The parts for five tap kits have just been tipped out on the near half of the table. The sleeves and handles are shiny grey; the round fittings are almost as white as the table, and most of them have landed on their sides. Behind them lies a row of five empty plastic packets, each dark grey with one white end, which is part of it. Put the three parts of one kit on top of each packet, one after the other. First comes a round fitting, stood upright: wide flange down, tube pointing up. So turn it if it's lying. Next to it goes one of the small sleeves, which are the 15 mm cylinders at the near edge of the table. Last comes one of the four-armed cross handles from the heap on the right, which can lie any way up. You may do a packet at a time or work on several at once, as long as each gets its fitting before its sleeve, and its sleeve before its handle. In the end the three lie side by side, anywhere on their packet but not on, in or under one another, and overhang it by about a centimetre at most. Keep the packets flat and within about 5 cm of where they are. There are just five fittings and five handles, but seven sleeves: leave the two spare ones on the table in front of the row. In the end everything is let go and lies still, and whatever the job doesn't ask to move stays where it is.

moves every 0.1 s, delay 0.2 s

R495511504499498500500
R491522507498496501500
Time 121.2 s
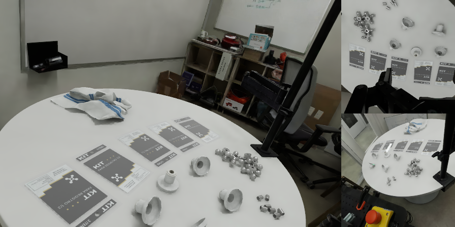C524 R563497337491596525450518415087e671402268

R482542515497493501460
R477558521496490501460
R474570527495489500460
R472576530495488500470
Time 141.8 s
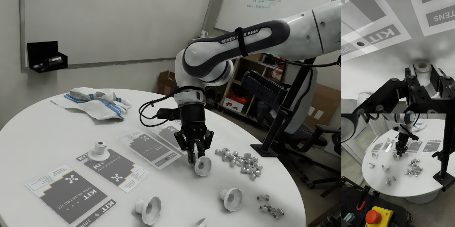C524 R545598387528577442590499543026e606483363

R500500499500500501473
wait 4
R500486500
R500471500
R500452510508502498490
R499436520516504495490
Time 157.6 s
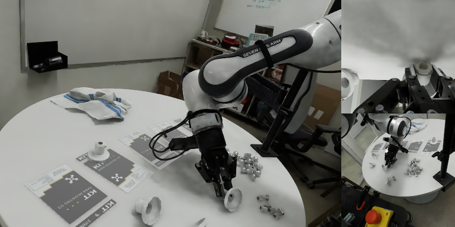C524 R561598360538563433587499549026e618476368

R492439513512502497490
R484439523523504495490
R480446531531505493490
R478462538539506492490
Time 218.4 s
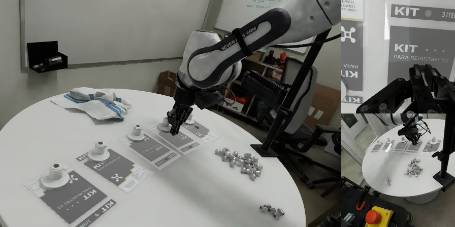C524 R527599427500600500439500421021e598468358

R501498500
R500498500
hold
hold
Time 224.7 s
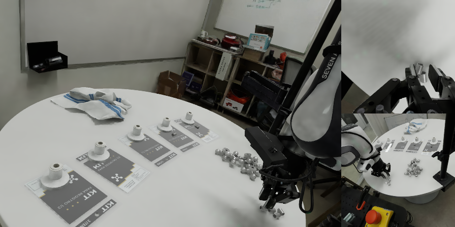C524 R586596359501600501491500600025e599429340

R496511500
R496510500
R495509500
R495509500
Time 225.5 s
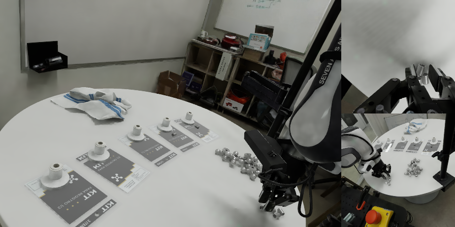C524 R586598358501600501492499600025e598431342

R498504501
R498501500
hold
R499498499
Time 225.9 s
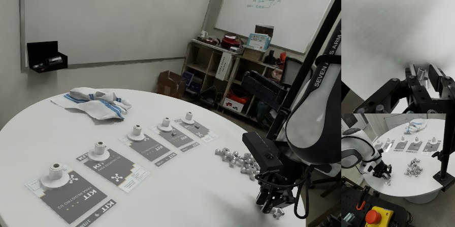C524 R585600359500600500492500600025e599432344

R500498499
R501498499
R501498499
R501498499
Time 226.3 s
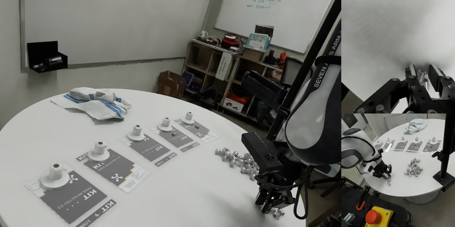C524 R584600359500600500491500600025e599433344

R501498499
R501498499
R501498499
R501498499500500500475
R501498499500500500475
R501498499500501500477
R501498500500501500486
R501498500500501500489
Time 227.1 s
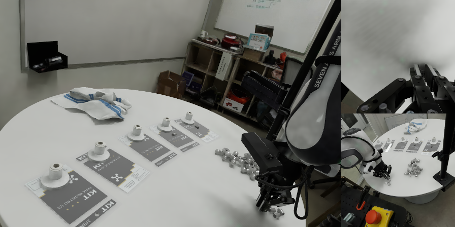C524 R585600358500600500491500600011e599433344

R500498500500501500489
R500498500500500500489
hold
hold
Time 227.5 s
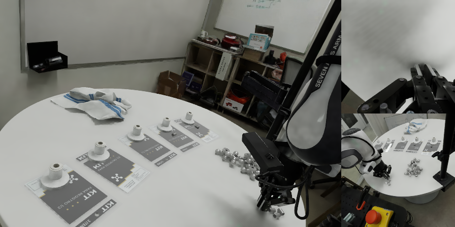C524 R585599358500600500491500600011e599432344

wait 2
R499488500
R498475501
R480466511500487500490
R462461519499475499490
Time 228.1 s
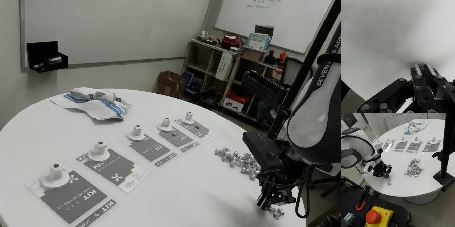C524 R584598359500600501491499600011e599430341

R444467527499463499490
R433476533499457499490
R429487537499453499490
R431497542499452498490
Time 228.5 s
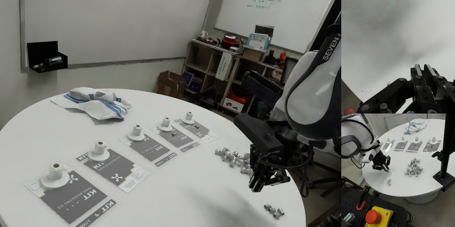C524 R571587365499600501464498593011e597423333

R433503545499452498490
R432509547499452497490
R431513547499451497490
R429516546499451497490
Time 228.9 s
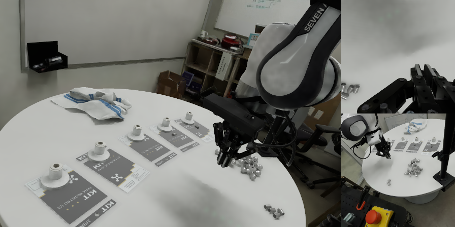C524 R550582374498600501426498567011e594424330

R428518545499451498490
R426518544499451498490
R426520543498452499490
R426522542498452499490
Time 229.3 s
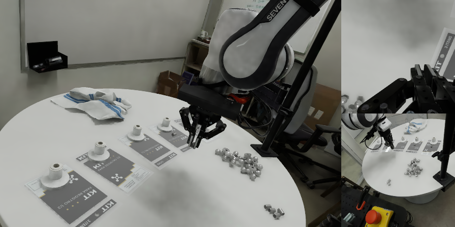C524 R530581386499600502403499525011e590432334

R438533535497461499490
R449544528497469499490
R466550517497480499490
R478551509498487500490
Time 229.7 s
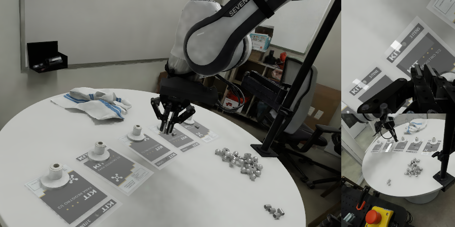C524 R513583396500600502401500485011e586444340

R486544504498492500490
R490536501498495500490
R491524501498496500490
R492517500498496500490
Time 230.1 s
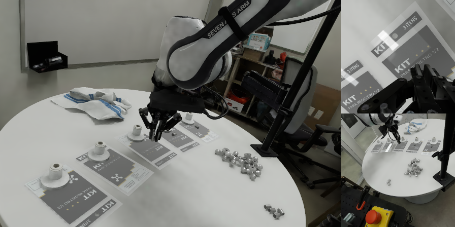C524 R510594399500600502403501478011e584455342

R493513499498496500490
R494512498498496500490
R495512496497496500490
R496512496497496500490
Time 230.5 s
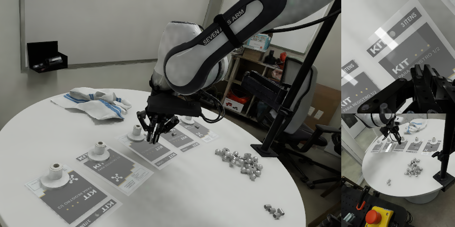C524 R509595400500600502403500478011e583458343

R496511496497497500490
R497509498
R498505499
hold
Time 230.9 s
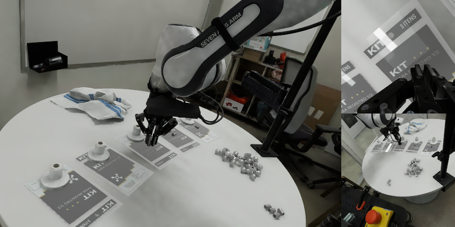C524 R508598399500600501403500474011e583460343

R499498499
R500497499
R500497498
R501498498
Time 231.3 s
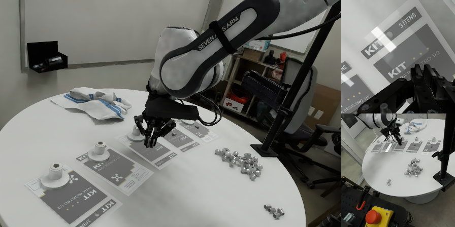C524 R507599399500600500404500474011e583462344

R501498498
R501498498
R502498498
R502498499
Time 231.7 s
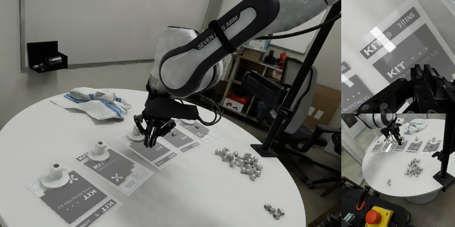C524 R507599399500600500403500474011e583462344

R502498499
R502498499500500500514
R502498499501500500509
R502498499501500500509
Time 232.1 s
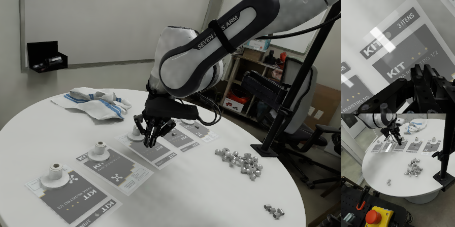C524 R507599399500600500403500474010e583462344

R502499499
hold
hold
hold
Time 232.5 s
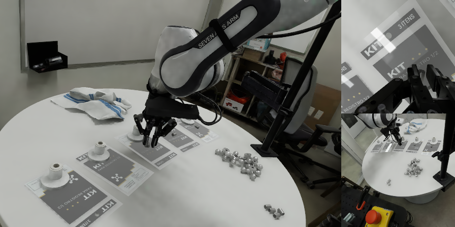C524 R508598398500600499403500474019e583461344

hold
R499500502
R499501502
R499501502
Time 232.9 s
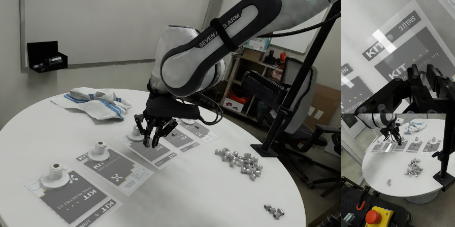C524 R508598398500600499403500474019e583461343

R500486501501501500500
R501472500
R516463493500517499500
R531459486499531499500
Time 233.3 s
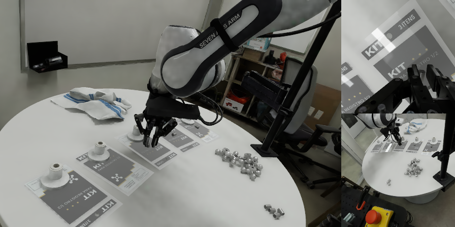C524 R507596399499600500403499474019e583458343

R545468477499544499500
R554478472499551499500
R558487468499555499510
R558492466500556499510
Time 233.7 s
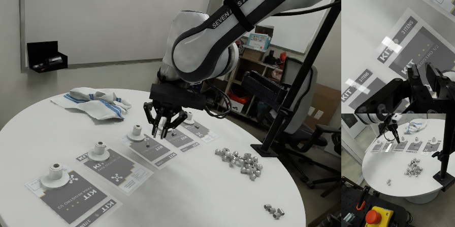C524 R516587396499600500400499509019e585447340

R557494466500557500508
R555494466500557500500
R553494467500557500500
R552493468500557500500
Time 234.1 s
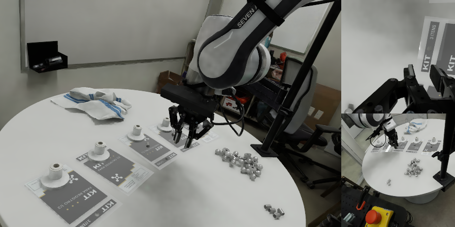C524 R534587389500600500422500562029e587436334

R550493469500557500500
R549494469500557501500
R548494470500557501500
R547495470500557501500
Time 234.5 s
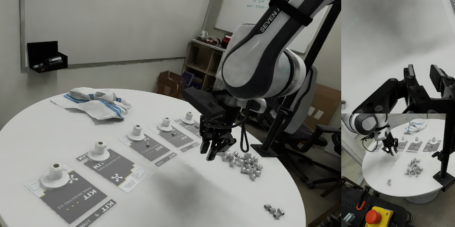C524 R551586381501600501469500595029e589429329

R546495471500557501500
R544496472500557501500
R542497472500557502500
R540499472500557502500
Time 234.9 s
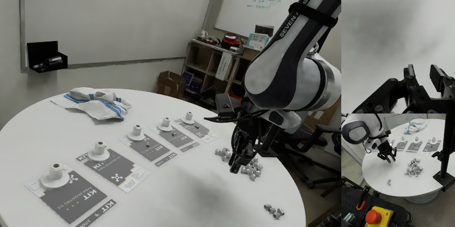C524 R569587374502600501527499596029e591424327

R538502472499556503500
R537504474499556503500
R525510481499544504500
R512515489500533504500
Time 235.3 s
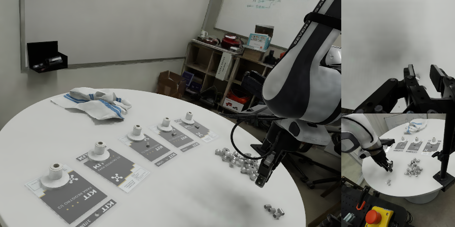C524 R587588365504600501576497565029e595422329

R496514496500520504500
R487513501499511504500
R482510502499505504500
R477508503499502504500
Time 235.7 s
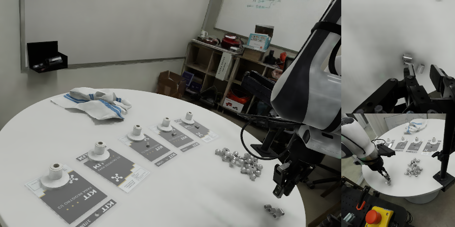C524 R596589362504600501590496542029e601423337

R476507504500501504500e497508506
R477507505500501504500
R480507506500500503500
R487507506
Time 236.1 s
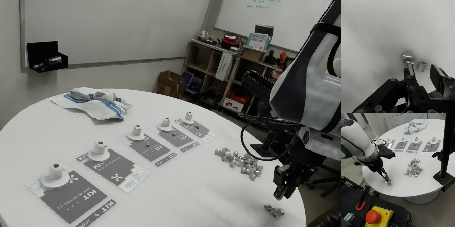C524 R593590361502600501591498540029e602424339

R495505504
R500503501
Re503499501
R502498499
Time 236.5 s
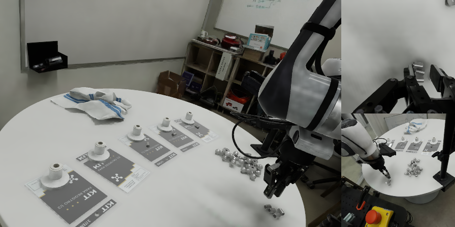C524 R589592363501600501591499541029e601426340

R502497500
R501497499
R501497498
R501497497
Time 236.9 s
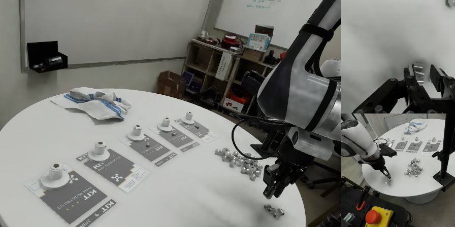C524 R590592363500600501591499541029e601427340

R502497497
R501497498
R501496499
R500496501
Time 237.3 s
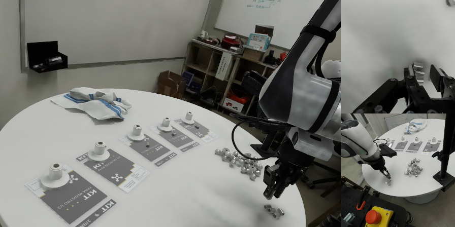C524 R590592362501600500591499541029e601427340

R499497501
R499498501
hold
hold
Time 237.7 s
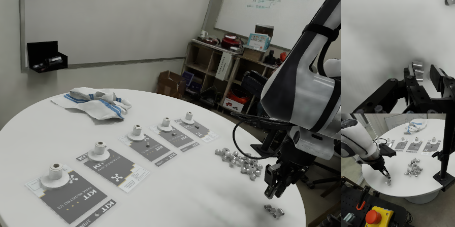C524 R590591363501600501591499541029e601426340

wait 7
R499507501
R497512503
R498516503
R498519503
R498517503
R498516505
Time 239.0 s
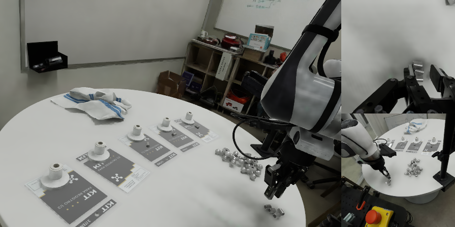C524 R590593362500600500591500541029e602427341

R498515505
R498514505
R498514504
R498513504
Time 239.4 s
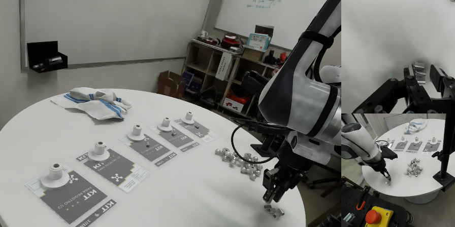C524 R590595362500600499592500540029e603430345

R498513505
R498511505
R498510505
R498508505
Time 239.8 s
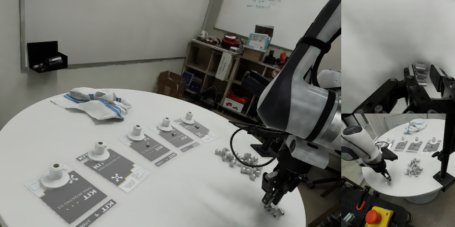C524 R590597361500600499592500540029e604432347

R498508504
R498507505
R498506505
R498506505
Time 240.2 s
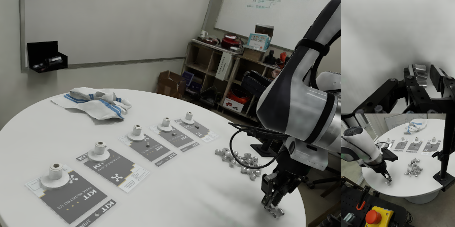C524 R590598361500600499592500540029e604433349

R497505505
R498505503
R499505502
R500503501
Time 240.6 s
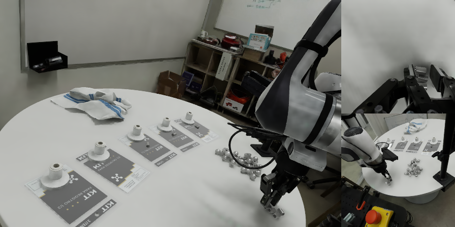C524 R590599362500600500592500540029e605434350

hold
hold
hold
R500498499
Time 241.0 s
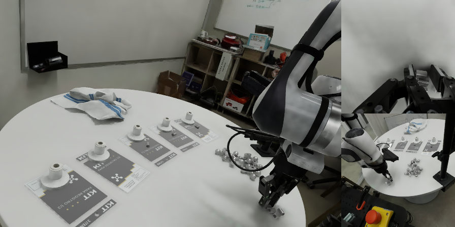C524 R590600363500600501591499541029e605436351

R500498499
R501498499
R501498500
R501498500
R501498500
R501498500
R501498500
R500498500
R500498500
hold
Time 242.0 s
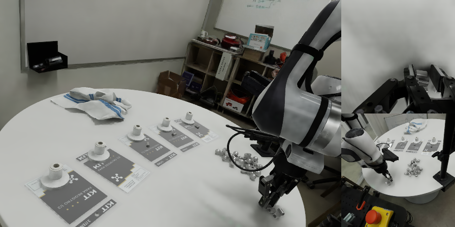C524 R590600363501600501591499541029e605436351

hold
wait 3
R500500498
R500500498499499500470
R501500498499500500470
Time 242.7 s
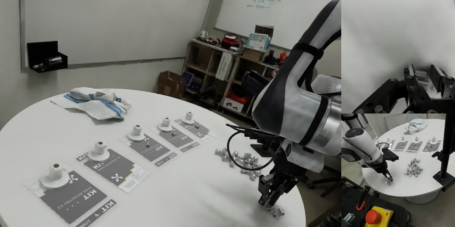C524 R590600363500600501591499541029e605436351

R501500499499500500473
R501500499499500501483
R501500500499500501485e503499502
R500500500499500501485
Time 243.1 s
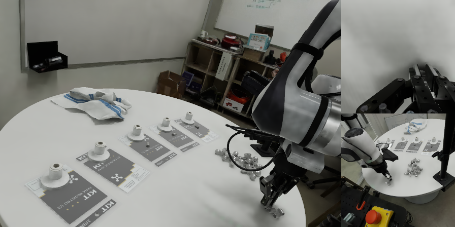C524 R590600362501600501591499541015e605436350

R500500500499500501485
hold
hold
hold
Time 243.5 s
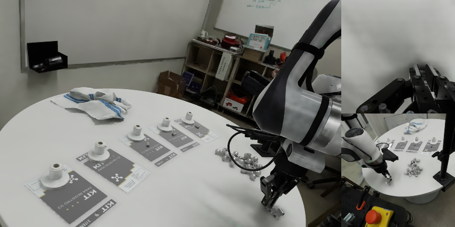C524 R590599362500600500591500541015e605435350

hold
R499489500
R497477500500500500490
R484468501501488500490
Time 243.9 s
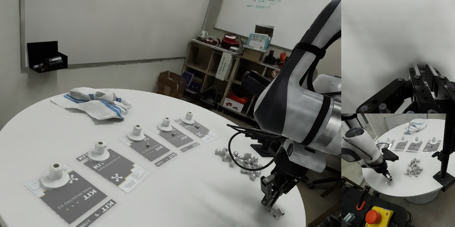C524 R590599362500600500591500542015e604433348

R470462501502477500490
R452466500502464500490
R443473499502454499490e462478435
R441482500502450499490
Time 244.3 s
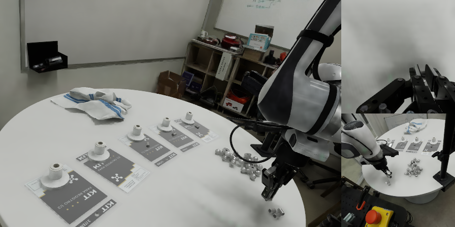C524 R584592364499600499582502558014e598427337

R442490503502448499490
R442496508502447499490
R441499513502446500490
R438501516502445500490
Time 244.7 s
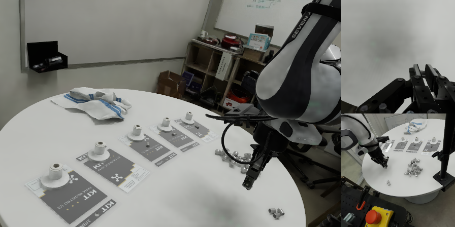C524 R567586361500600499542501591014e591422323

R436504516502444500490
R434507516502444500490
R433510515502444500490
R432511514501443500490
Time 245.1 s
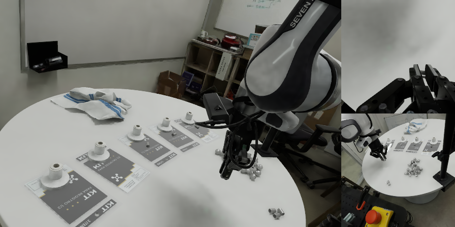C524 R550583362500600499488501599014e588423320

R431512513501443500490
R429513512501443501490
R426514510500444501490
R425515508500444502490
